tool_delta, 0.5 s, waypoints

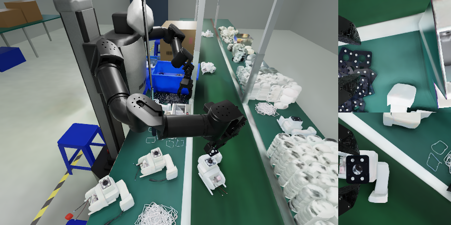R 209 635 509, -9 98 19, 87 -2 49, 53. L 115 715 1075, -10 99 4, -95 -11 29, 53. Camera 819, 0 62 78, 100 0 0

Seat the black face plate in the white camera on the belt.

R477497505505492504493 L486500524497492505501
